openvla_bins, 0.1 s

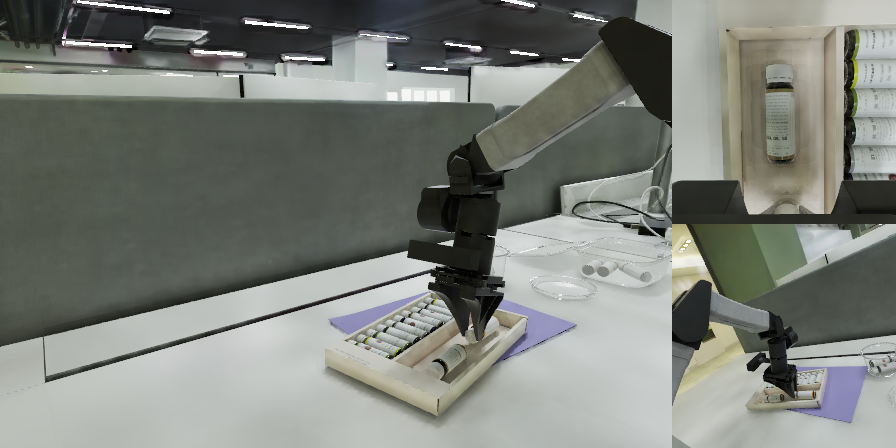R 207 162 657, -16 99 -1, -72 -11 68, 20. Camera 330, -3 -98 -21

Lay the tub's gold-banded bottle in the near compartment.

128 129 128 128 127 128 138
